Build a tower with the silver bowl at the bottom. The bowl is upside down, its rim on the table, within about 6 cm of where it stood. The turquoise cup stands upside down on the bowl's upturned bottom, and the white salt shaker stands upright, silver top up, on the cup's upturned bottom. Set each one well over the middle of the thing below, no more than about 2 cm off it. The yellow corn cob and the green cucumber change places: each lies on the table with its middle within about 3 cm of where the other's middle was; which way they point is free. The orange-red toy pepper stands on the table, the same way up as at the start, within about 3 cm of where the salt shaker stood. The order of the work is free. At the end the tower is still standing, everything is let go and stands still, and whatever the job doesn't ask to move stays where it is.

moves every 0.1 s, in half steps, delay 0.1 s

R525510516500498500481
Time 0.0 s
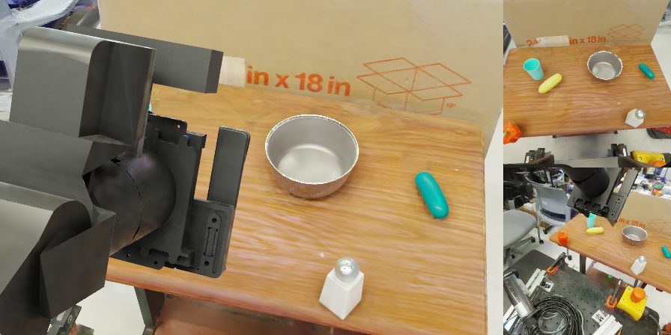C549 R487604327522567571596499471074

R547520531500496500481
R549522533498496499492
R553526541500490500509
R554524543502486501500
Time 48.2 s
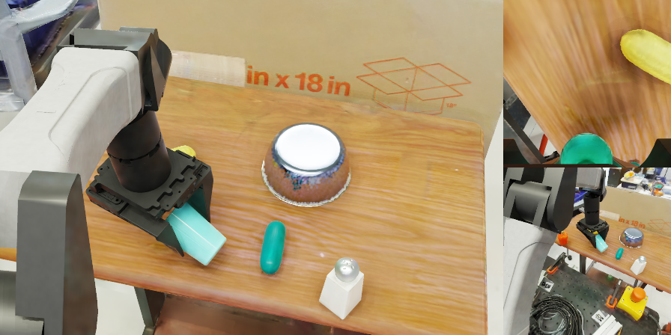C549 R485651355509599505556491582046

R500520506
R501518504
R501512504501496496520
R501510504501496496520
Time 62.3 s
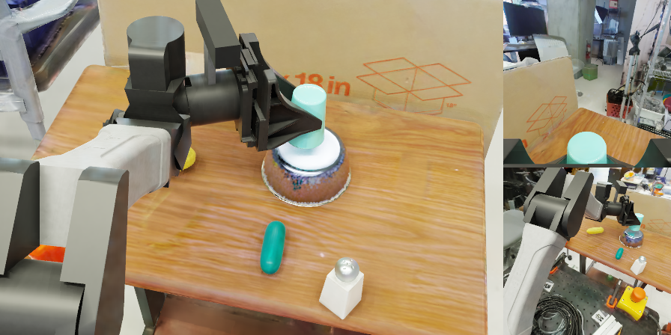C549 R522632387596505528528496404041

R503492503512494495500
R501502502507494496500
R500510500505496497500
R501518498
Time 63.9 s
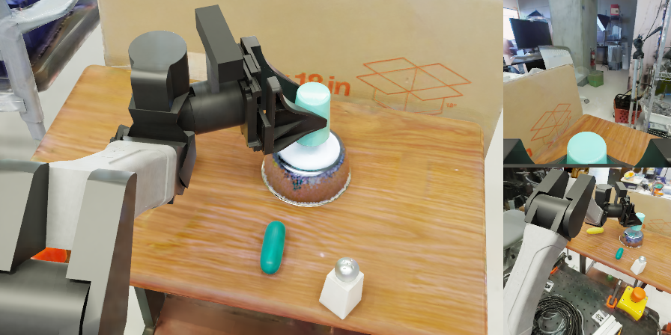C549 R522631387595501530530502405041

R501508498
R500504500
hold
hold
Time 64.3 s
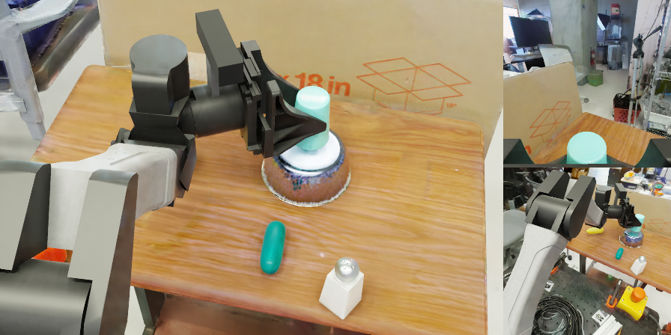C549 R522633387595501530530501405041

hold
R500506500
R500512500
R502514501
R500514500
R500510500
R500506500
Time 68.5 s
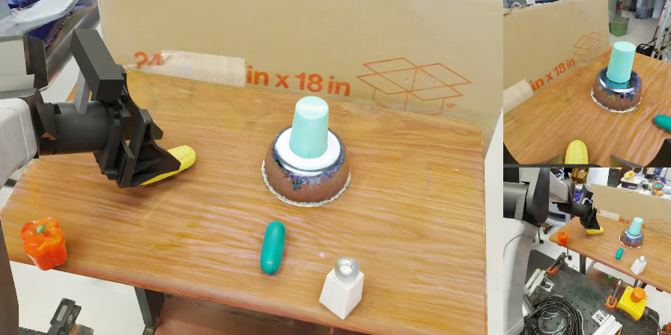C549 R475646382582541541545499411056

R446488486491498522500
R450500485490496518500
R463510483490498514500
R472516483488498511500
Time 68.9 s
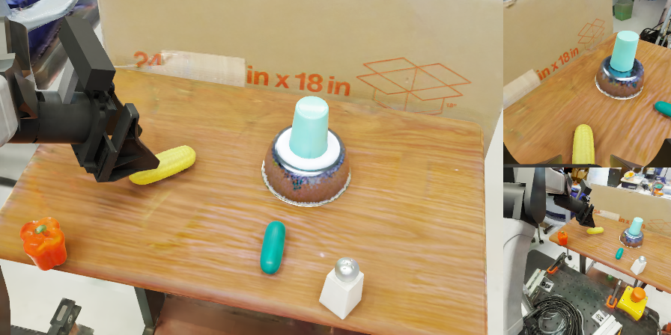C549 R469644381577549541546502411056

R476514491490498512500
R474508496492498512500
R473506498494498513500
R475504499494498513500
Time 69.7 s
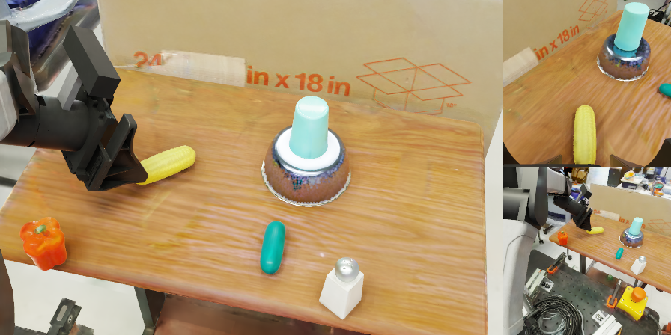C549 R466649381572558538546500411056

R490490499
R490490499
R492490500
R492494500
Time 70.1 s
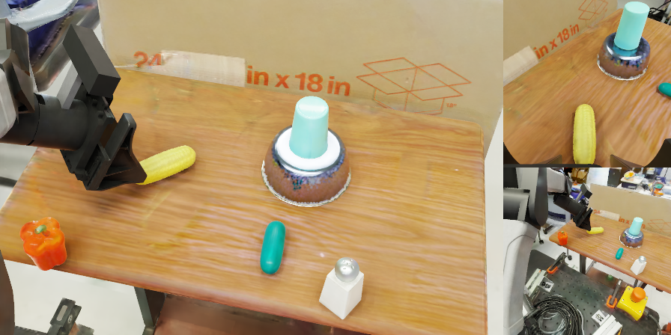C549 R465648381572558538546501411056

R494498498
hold
hold
hold
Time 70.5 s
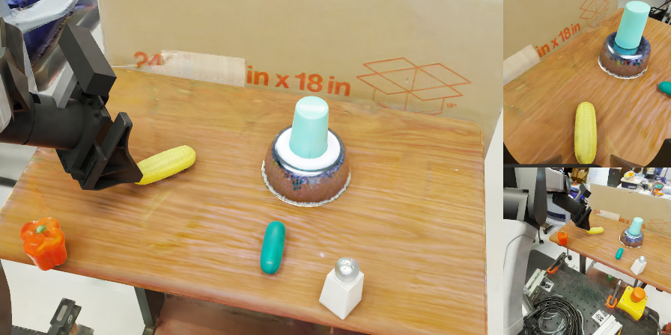C549 R464648380572558538547500412056

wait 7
R517512511
R535526521
R546536528
R552546530
R547542524
R531534522
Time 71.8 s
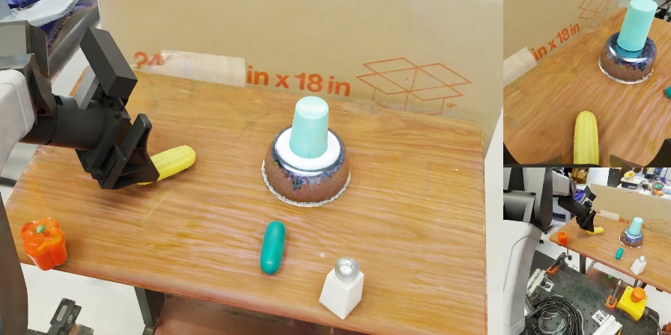C549 R471653384572559537546500411056

R518522518
R510516515
R505514512
R506512508
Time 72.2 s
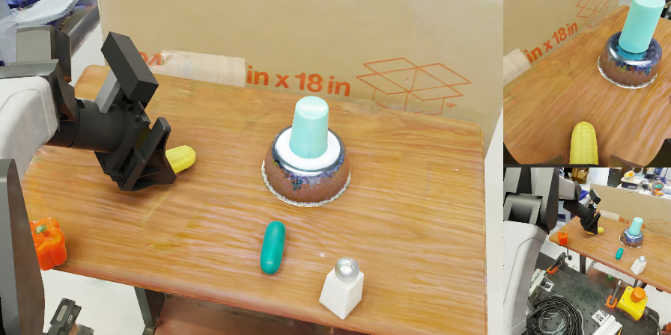C549 R474655385572558538546501411056

R504512507501498498495
R505512506501498498495
R505512504500500500491
R506514502498500499491
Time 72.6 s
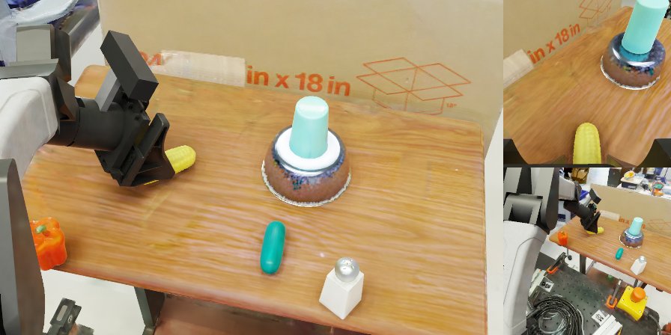C549 R474654386572558539547502412049

R504514499498500499495
R502512499498498499491
R502504499500500500491
R501502498500500500491
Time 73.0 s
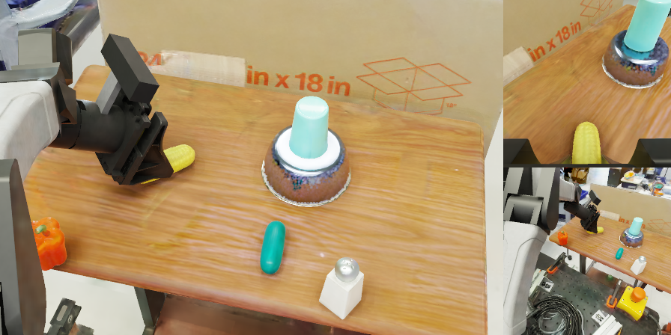C549 R474656387571558539547501412031

R501502496498500499491
R501502496498500499495
R502502494498500499491
R502502494498500499495
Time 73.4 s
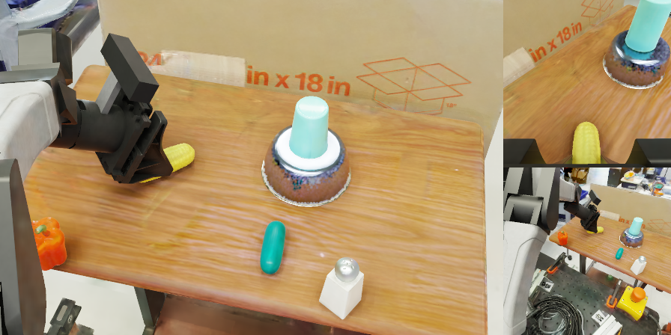C549 R474656387571558540547502412029

R502502494498500499495
R498486493498500501495
R497472491498500501505
R493446489
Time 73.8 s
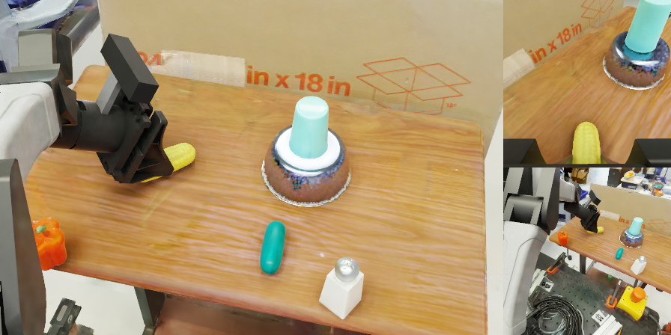C549 R474656387572557540547502412029

R489420486
R492420491
R495426503506502502500
R496436505510502501500
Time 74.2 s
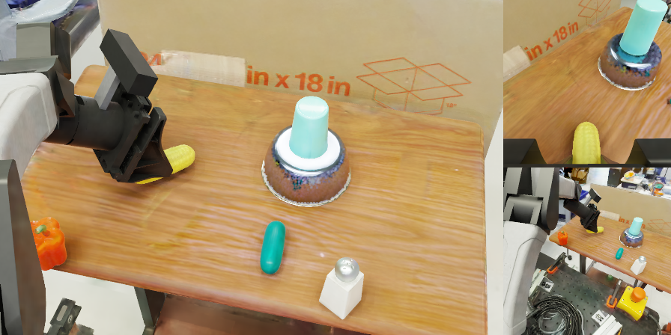C549 R474653384572559536547496412029

R496444507510502501500
R495448509512502502500
R495448509512500502500
R497448512512500502500
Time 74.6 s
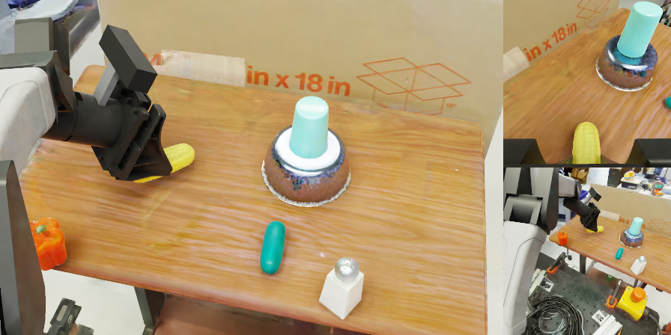C549 R474651383572560536547496412029

R497456512510500501500
R497476510506500500500
R497498503
R499514496
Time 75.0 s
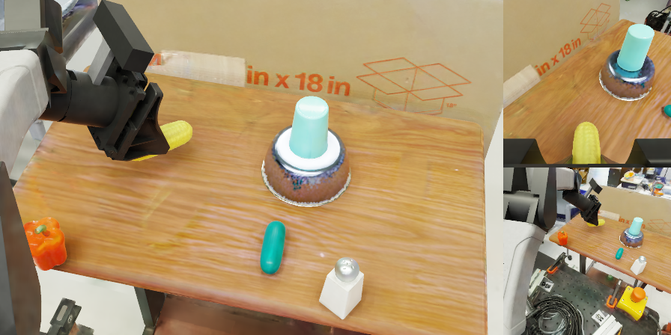C549 R474644386572558539547502412029

R499516496
R497516495
R499516496
R499514496
R501516496
R503514497
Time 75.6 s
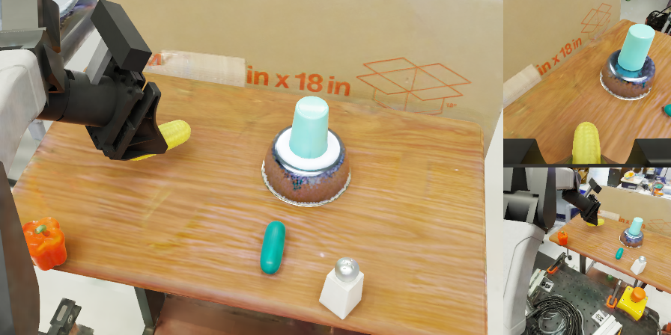C549 R473644386571558540547502412029

R503514497
R503514497
R525498480493506502500
R546484466490510505500
R549478462489510507500
R562462460491512510500
R566444459494512513500
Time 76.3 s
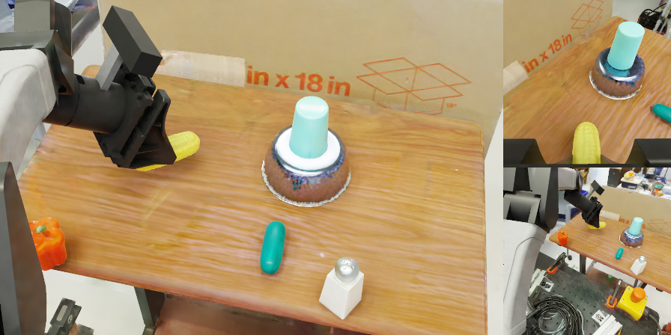C549 R479646381573561532543495410029

R568426460498510514500
R547422474505506512500
R550416479507504512500
R556424481503502511500
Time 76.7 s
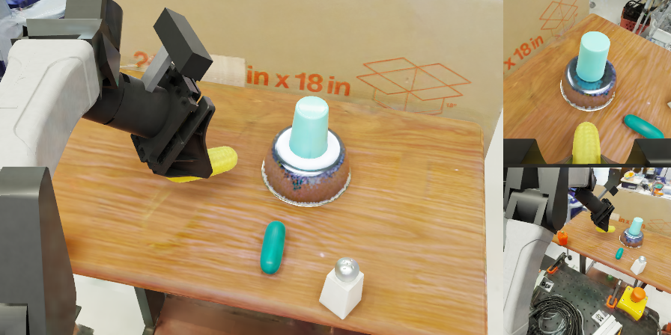C549 R490641374572565523537492407029

R565428478500502513500
R550436486503500511500
R560438487503500509500
R566440488503498509500
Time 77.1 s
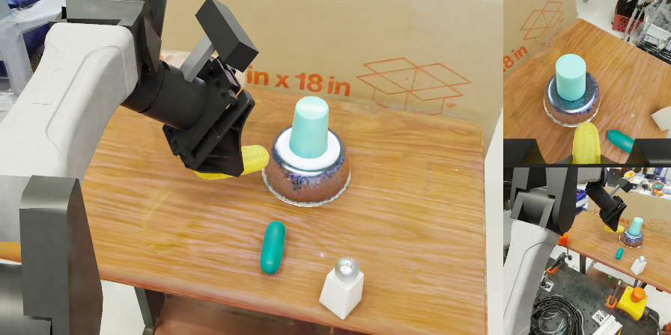C549 R500638370570569518534490406029

R576436491504496507500
R554442500507494506500
R562454502507492506500
R567466505505490506500
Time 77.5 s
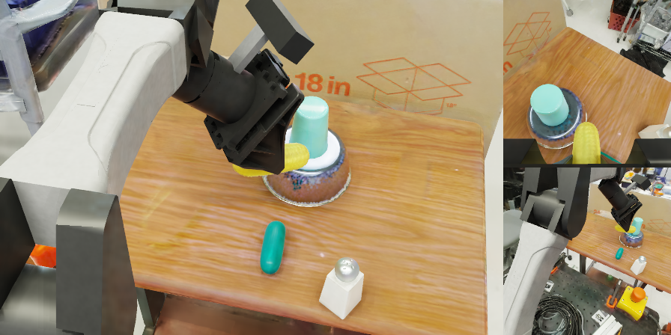C549 R511634368569571516533489406029

R578468511507488504500
R559470518510490503500
R568490522508488500500
R572502530509486498500
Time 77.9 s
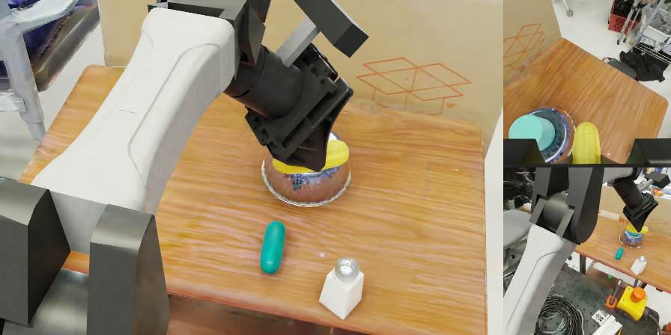C549 R522630366568571518535490407029

R581510537511484499500
R562502537513486500500
R570500540518486497500
R576498539519484493500
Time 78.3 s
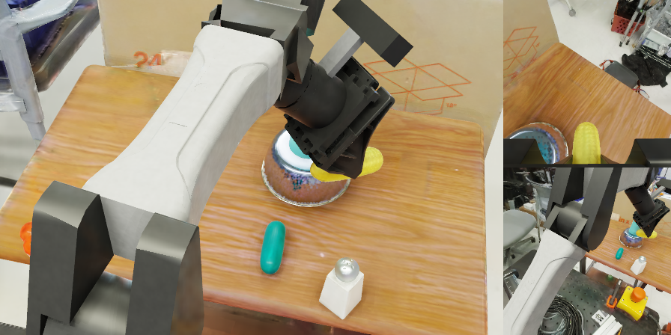C549 R532635368567572520539490408029

R587504543521482492500
R568510537517486492500
R570526531515486492500
R571534529515484492500
